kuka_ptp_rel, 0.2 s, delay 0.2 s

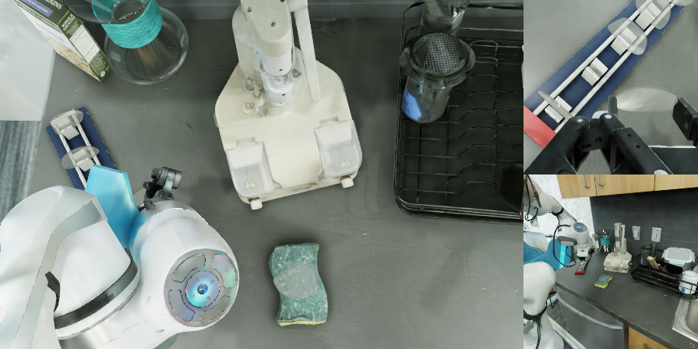R joints 78 13 -52 -136 92 162 48, 533 241 94, 42 43 -80, 90 -32 30, 57. Camera 323 -10 888, 31 11 -95, 3 -99 -10

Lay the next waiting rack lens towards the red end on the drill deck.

PTP_REL {A1 -0.81, A2 -0.26, A3 -1.17, A4 0.24, A5 -5.33, A6 -1.64, A7 -4.84}
GRIP(17.2)
